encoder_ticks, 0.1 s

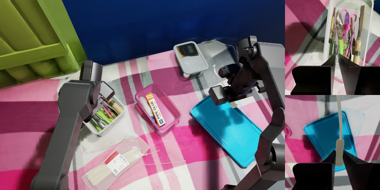R joints -23 113 100 -83 4 -22, 319 -378 131, -12 -3 -99, 0 -100 3, 11. L joints -20 115 104 -69 -14 -54, 415 121 144, 26 17 -95, 57 -82 1, 6. Camera 149 7 771, 40 -12 -91, -28 -96 0
1789,3331,3188,1105,2097,1795,11,1819,3357,3236,1266,1884,1433,6

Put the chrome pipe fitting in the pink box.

1817,3312,3178,1104,2089,1808,0,1827,3353,3186,1319,1911,1451,30
